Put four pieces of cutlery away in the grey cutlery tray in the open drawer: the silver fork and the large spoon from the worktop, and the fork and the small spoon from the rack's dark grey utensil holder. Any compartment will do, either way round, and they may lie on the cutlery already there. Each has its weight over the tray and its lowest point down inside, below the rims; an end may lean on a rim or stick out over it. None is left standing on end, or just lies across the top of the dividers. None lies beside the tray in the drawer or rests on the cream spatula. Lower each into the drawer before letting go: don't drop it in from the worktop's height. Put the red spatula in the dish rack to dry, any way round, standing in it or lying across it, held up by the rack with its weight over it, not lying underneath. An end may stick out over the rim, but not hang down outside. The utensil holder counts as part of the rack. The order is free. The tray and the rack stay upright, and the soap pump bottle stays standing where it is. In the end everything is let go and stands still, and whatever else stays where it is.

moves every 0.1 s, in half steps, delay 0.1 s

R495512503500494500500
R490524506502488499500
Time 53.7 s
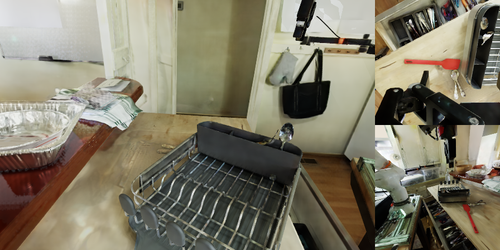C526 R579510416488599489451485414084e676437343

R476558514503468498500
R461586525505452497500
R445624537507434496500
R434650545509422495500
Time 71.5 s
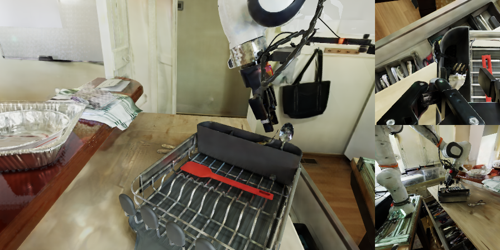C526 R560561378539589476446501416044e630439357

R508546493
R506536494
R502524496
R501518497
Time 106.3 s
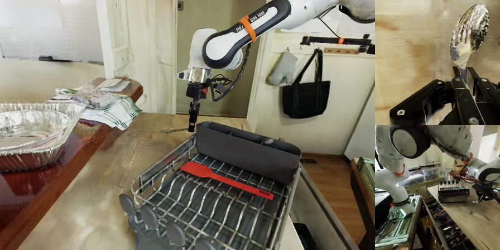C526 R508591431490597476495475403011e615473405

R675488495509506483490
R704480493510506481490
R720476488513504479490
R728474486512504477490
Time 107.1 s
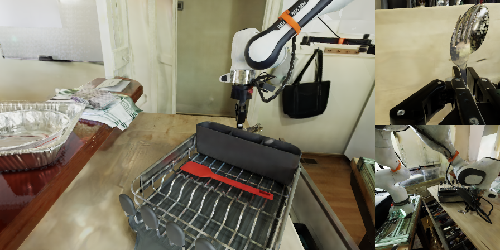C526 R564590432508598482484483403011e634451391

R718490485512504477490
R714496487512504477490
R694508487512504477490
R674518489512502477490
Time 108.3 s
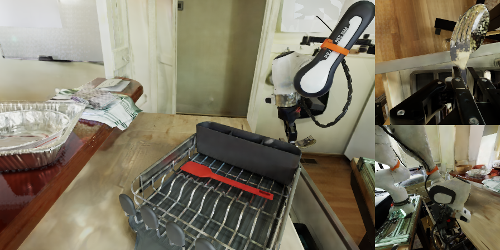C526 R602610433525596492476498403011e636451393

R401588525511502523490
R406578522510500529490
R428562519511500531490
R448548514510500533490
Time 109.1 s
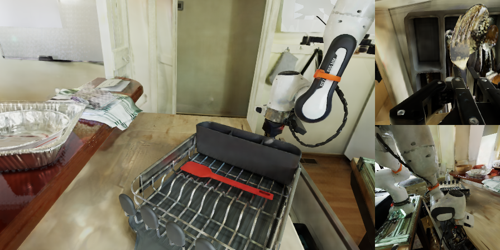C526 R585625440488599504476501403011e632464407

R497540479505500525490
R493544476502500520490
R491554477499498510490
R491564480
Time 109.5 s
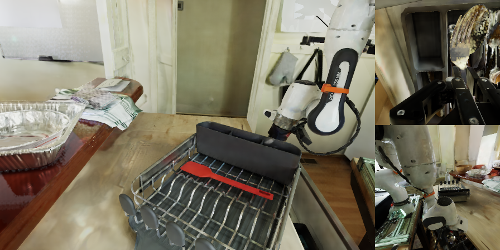C526 R586630439479598506475500403011e629470410

R490576487497498495490
R489586493496498489490
R487576494496500486490
R489564493496500486490
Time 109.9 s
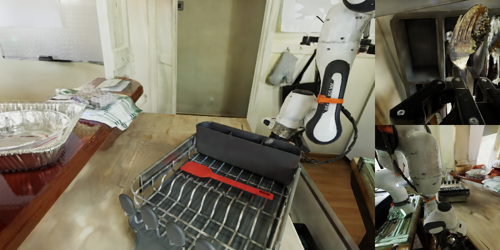C526 R585639438482598504476500403011e624477412

R494544494497500488490
R499526494498500492490
R504514495499502494518
R506510494499502494518
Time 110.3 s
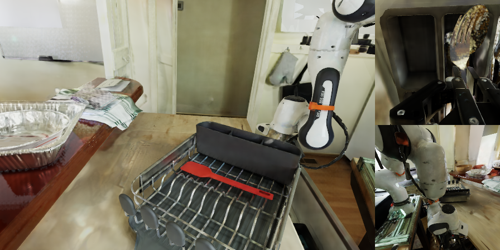C526 R584644438484599504477500403011e620481413

R507508492497502495518
R503508489497502495510
R503508489
R499506491
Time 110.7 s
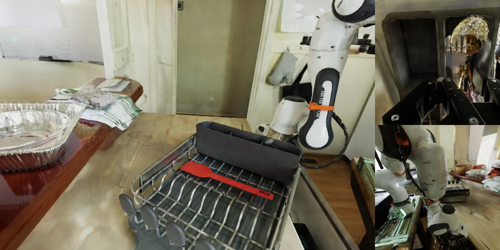C526 R585644438486599504476500403029e620481413

R499504494
hold
hold
hold
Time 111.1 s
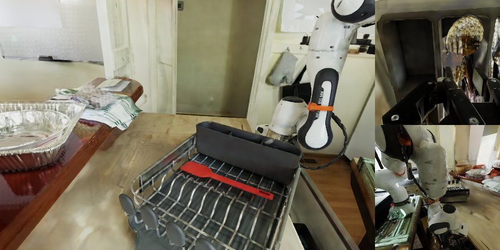C526 R584645437487599503476500403029e619481413

hold
R504486500
R509470499499500498500
R516432500500500496500
R522394499499500494500
R524350493499500494500
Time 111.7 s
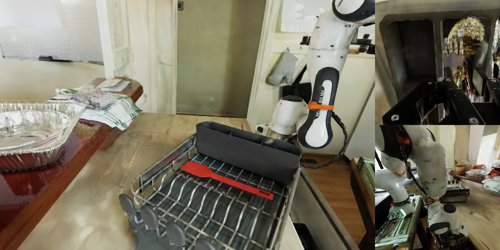C526 R585642438488599503476500403029e623477411

R525320488498500492500
R528320484498498492500
R530332480499496494500
R531372477499496494500
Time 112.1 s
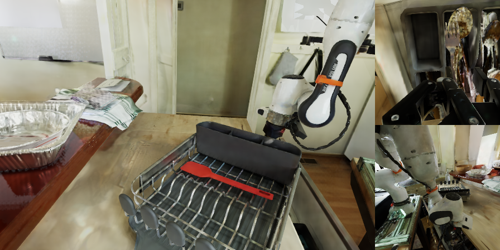C526 R584620440491600502474500403029e635462405

R529406474499496494500
R525444472498494497500
R518468476499494498500
R516482479
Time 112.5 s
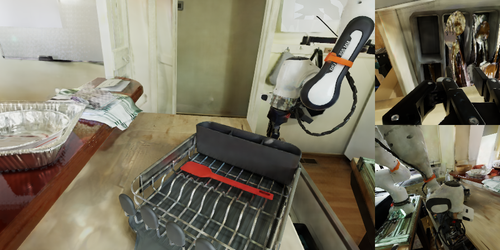C526 R586610438493600502474501403029e641453398

R516486484
R514486488
R513486490
R511486491
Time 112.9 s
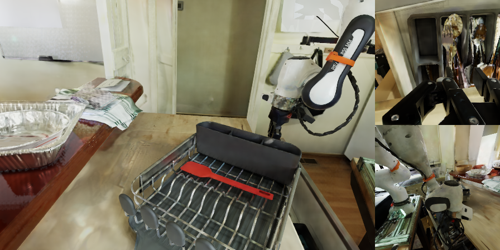C526 R587610437493600502475500403029e642452397

R508488493
R502490496
R499494498
hold
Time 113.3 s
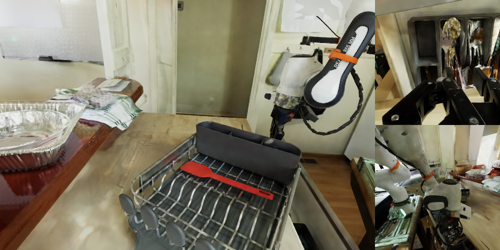C526 R588608436493600502476500403029e642451395

hold
R498504501
R498504501
R498504501
R498504501
R498504501
R498504501
R498504501
R498504501
R498504501
R498504501
R498504501
R497504502
R498502504
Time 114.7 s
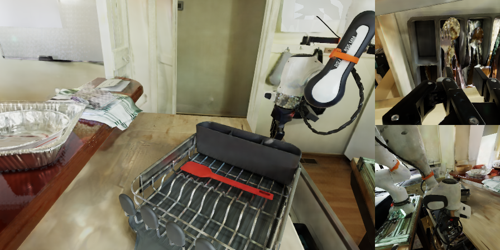C526 R588608436493600502476500403029e642450395

R498502504
R499500505
R499500505
R498500504
hold
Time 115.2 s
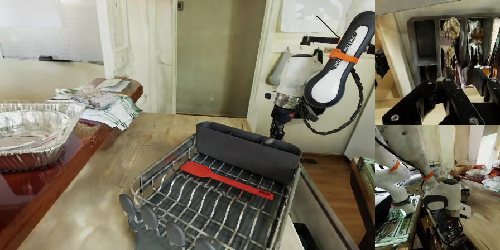C526 R588608436493600502476500403029e642451395

hold
hold
hold
hold
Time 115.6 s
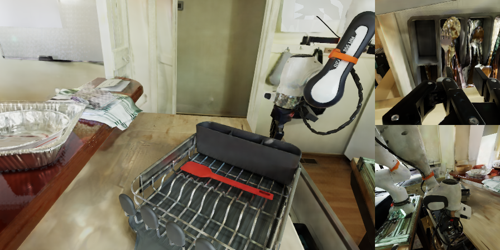C526 R588608436493600502476500403029e642451395

hold
hold
hold
hold
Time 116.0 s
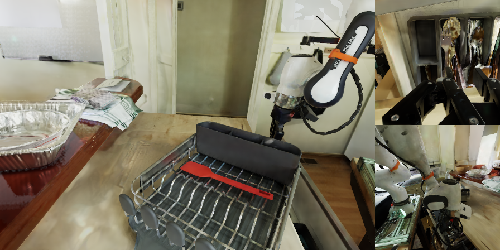C526 R588608436493600502476500403029e642451395

hold
hold
hold
hold
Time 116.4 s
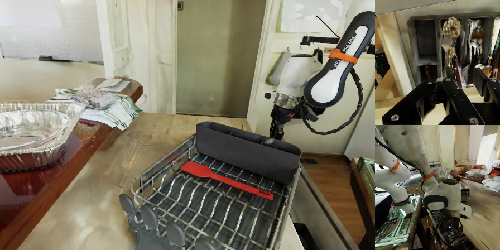C526 R588608436493600502476500403029e642451395

done
